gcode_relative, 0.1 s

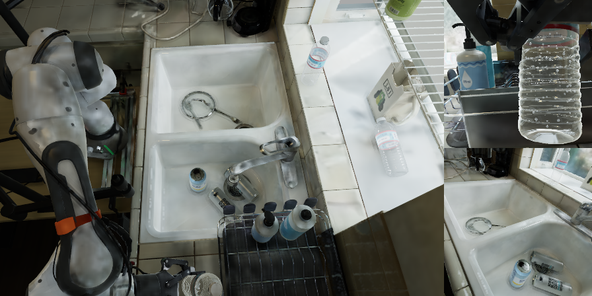R 369 -612 176, 85 3 -53, -2 -100 -9, 59. Camera 418 -627 931, 4 45 -89, 100 -9 0

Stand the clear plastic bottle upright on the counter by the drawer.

G91 G1 X-4.2 Y-9.8 Z-10.1 A-0.9 B-2.8 C-0.8 S19.4
